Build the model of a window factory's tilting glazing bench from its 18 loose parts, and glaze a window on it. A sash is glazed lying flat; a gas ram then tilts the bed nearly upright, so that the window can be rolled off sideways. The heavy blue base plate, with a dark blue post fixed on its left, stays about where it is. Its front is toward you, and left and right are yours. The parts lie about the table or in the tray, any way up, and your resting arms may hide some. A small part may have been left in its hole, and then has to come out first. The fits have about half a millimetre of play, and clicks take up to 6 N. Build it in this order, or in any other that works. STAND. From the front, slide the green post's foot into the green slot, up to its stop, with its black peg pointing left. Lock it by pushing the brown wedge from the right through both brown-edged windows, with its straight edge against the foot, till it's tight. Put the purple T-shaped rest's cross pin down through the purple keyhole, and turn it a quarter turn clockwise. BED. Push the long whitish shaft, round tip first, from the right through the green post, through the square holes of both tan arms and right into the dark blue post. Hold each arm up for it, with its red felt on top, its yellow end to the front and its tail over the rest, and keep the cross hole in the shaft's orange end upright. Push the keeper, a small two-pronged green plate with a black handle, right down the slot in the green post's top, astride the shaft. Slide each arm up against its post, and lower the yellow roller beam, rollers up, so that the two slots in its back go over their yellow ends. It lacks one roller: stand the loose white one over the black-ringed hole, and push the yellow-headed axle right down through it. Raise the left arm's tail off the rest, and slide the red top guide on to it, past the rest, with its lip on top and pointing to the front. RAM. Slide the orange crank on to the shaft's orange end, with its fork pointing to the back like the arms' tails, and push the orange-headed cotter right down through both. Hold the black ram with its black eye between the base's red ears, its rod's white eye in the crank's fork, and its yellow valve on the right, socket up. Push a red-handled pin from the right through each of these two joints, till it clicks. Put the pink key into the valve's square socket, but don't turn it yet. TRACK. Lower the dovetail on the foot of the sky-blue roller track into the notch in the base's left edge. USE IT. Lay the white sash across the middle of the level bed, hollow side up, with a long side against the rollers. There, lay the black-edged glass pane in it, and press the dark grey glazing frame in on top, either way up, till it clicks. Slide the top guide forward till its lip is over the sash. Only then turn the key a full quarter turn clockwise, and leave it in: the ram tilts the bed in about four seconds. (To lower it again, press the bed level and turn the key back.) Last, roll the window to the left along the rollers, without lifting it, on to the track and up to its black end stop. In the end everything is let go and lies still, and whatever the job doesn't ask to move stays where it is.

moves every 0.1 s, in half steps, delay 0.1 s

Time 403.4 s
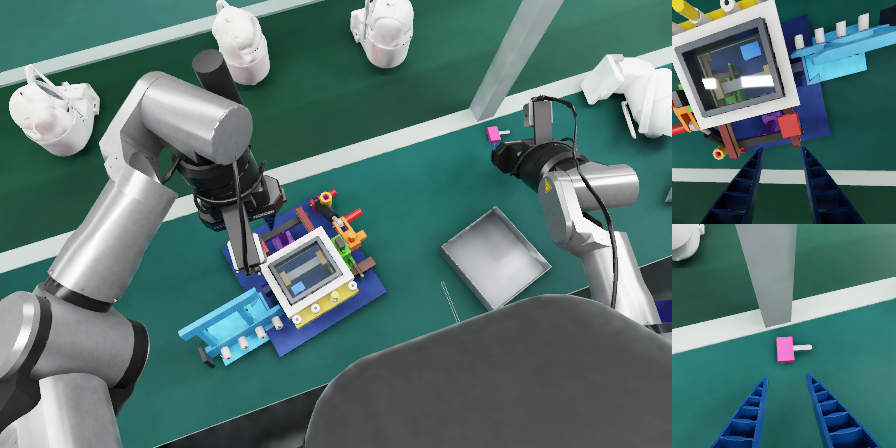C570 R590710369491572569599499514037e600650256 L471678309513598484407506463038e440613259

L492504490485470503500e516496510
L499500496494488501500e507498504
hold
hold
hold
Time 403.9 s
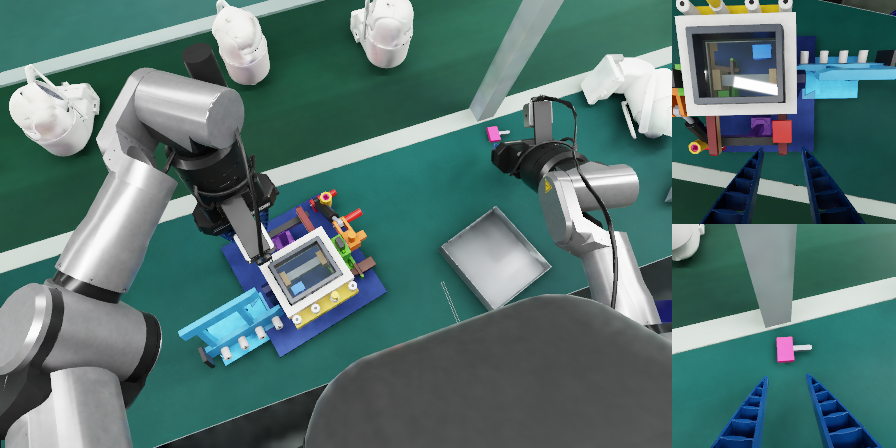C570 R590710369491572569599499514037e600650256 L469678308515596478415500447038e443613261

hold
L502510499
L503518497
L501520496
L501520496
L503518497e492490500
L503518497e490488500
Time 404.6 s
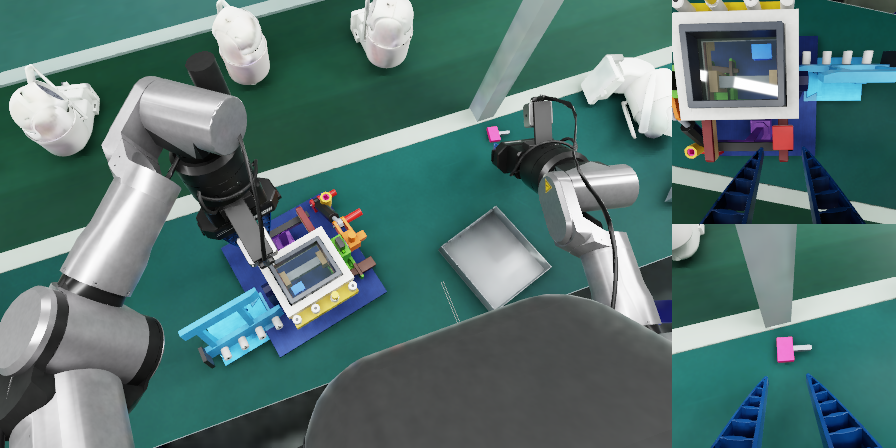C570 R590710369491572569599499514037e600650256 L470682307516596477416501446038e443614260

L494512499
L499512498
L499514498
L499514496
L500512498e494490501
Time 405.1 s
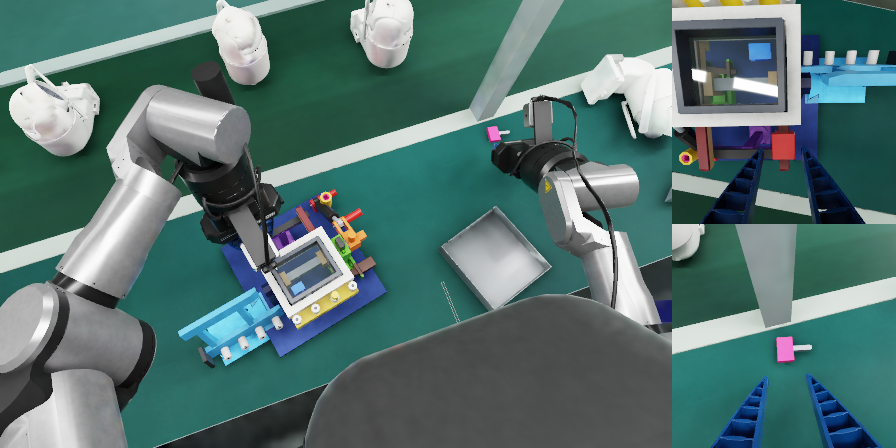C570 R590710369491572569599499514037e600650256 L470685306515596477416501447038e442613260

L500512498e493488503
L494506501
L496506499
L500506500
L500508498
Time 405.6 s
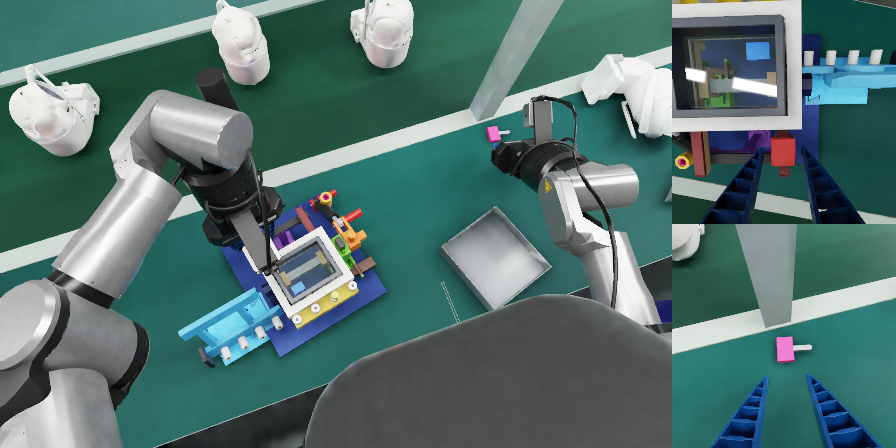C570 R590710369491572569599499514037e600650256 L471686306515596478415501447038e441612260

L500510498
L500510498e496492501
L499510498e496490501
L494508499
L498506500
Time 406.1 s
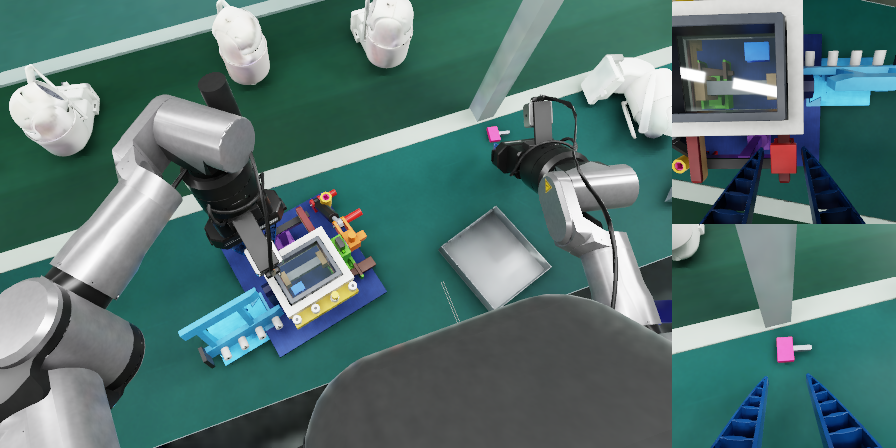C570 R590710369491572569599499514037e600650256 L471688306515596477415501447038e440611260

L500506498
L500508498
L500510498
L500508498
L499506498
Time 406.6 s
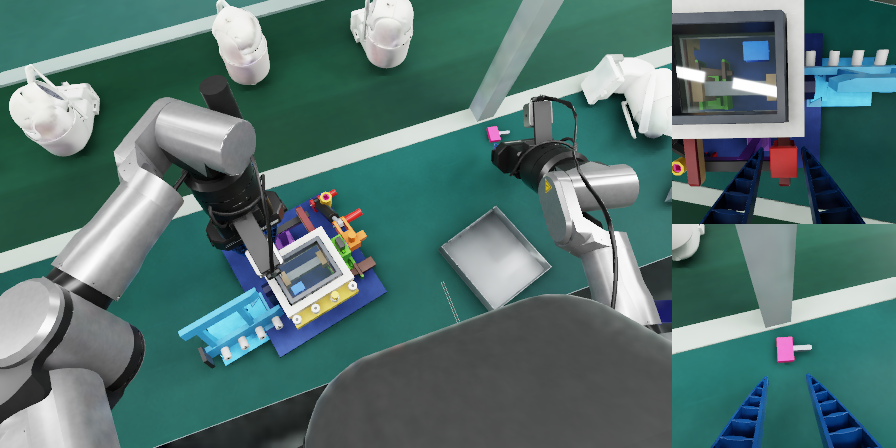C570 R590710369491572569599499514037e600650256 L471689305515596478415501447038e440612260

L498504500e498490501
L498502500500502502463e498490501
L496500501501502502463
L496502501500500500476
L500502500500500500480
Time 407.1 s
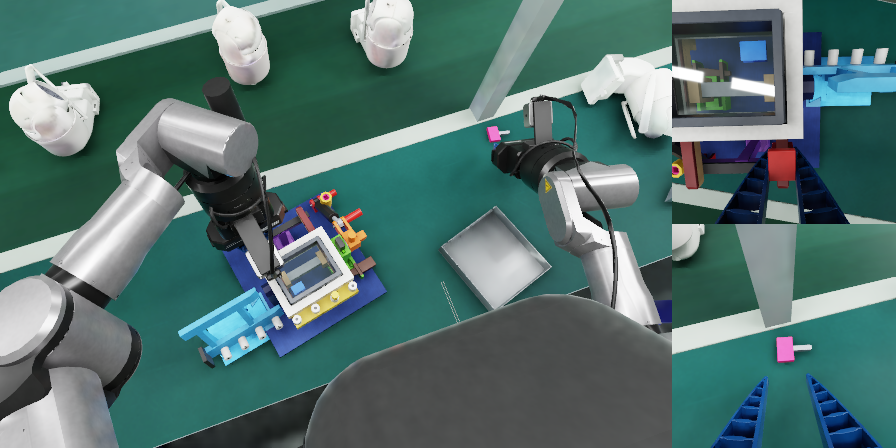C570 R590710369491572569599499514037e600650256 L471690305514596477415500447021e440611260

L500500500500500500480
L500500500500502500480
hold
hold
hold
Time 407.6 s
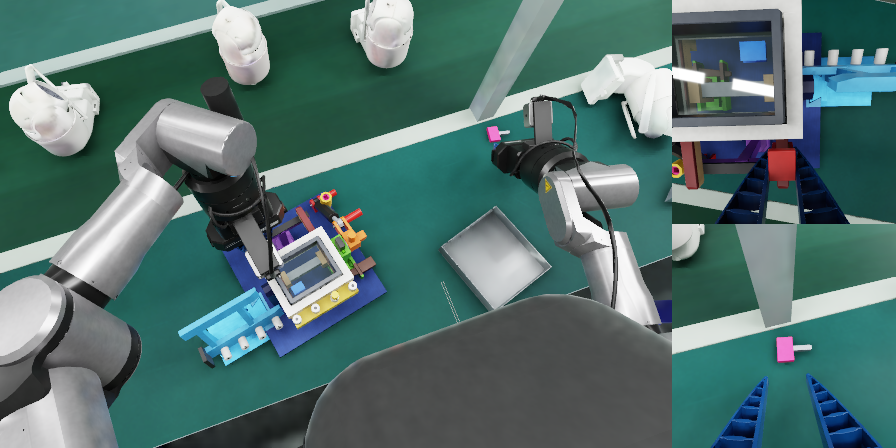C570 R590710369491572569599499514037e600650256 L471690305515596477415501447021e440611260

hold
L500500498
L503500495501500502490
L504500493
L504500493
L503500495500498502490
L503500495
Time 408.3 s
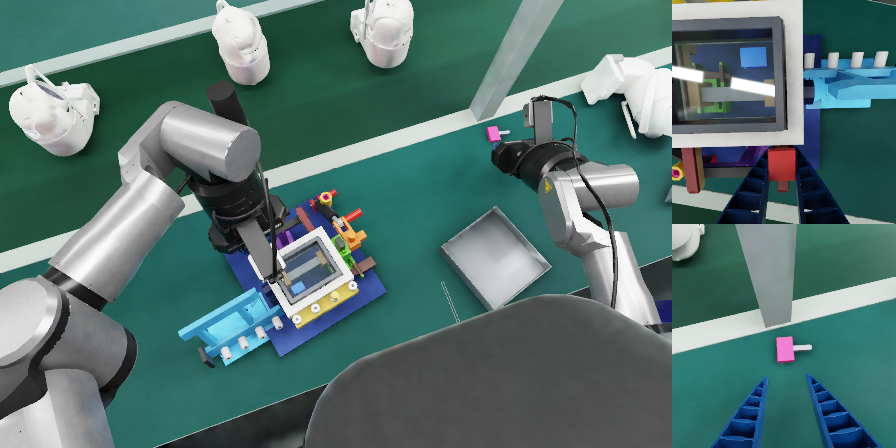C570 R590710369491572569599499514037e600650256 L472690304514597478415500447021e439611260

L504500493
L504500491
L502500492e490490498
L502500492e492488500
L502500492
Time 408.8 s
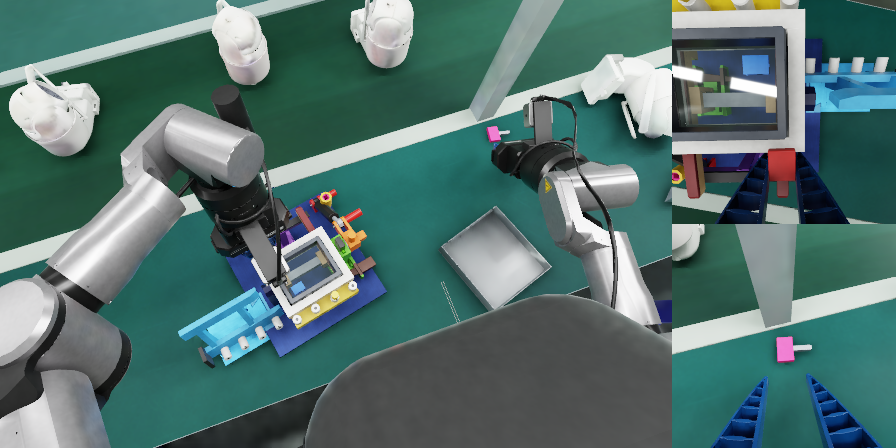C570 R590710369491572569599499514037e600650256 L473690303513597478416499446021e438610259

L501500494
hold
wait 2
L503500497
L503500495
L503500495
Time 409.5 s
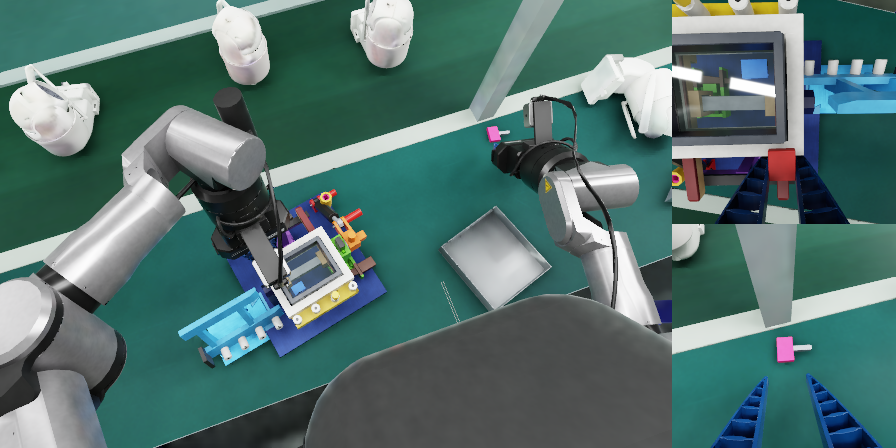C570 R590710369491572569599499514037e600650256 L473690302513597478415499447021e438610259

hold
hold
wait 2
L500500500500500500514
L500500502500500500507
L500500502500500500505
